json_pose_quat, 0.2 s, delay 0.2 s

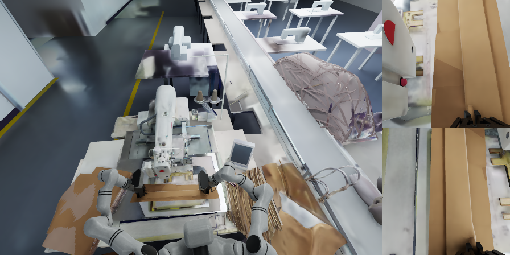R 351 -54 134, 9 35 -93, 100 -3 8, 9. L 367 313 134, 7 -34 -94, -100 4 -9, 9. Camera -50 35 1207, 66 -4 -75, -9 -100 -2
{"right": {"position": [0.351, -0.054, 0.134], "rotation": [0.094, -0.699, -0.692, -0.155], "gripper": 0.009}, "left": {"position": [0.367, 0.313, 0.134], "rotation": [0.095, 0.676, -0.715, 0.150], "gripper": 0.009}}

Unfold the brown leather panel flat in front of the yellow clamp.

{"right": {"position": [0.354, -0.055, 0.073], "rotation": [0.110, -0.706, -0.686, -0.137], "gripper": 0.000}, "left": {"position": [0.369, 0.314, 0.072], "rotation": [0.113, 0.683, -0.709, 0.131], "gripper": 0.000}}
